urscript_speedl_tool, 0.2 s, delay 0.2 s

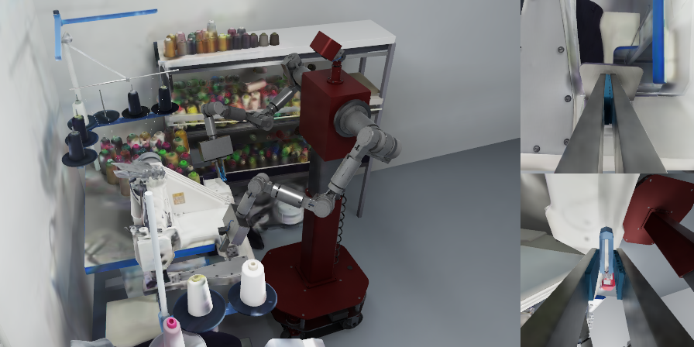R -176 1187 1728, 20 91 -37, 88 -1 47, 15. L -145 1252 1317, -42 90 -12, -28 -1 96, 0. Camera 1433, 0 56 83, 100 0 0

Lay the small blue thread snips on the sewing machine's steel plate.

speedl(in_tool([-0.187, -0.044, 0.110, 0.12, 0.01, 0.26]), a=5) # right
rq_move(255) # right
speedl(in_tool([-0.003, 0.030, -0.154, -0.10, 0.12, 0.17]), a=5) # left
rq_move(211) # left
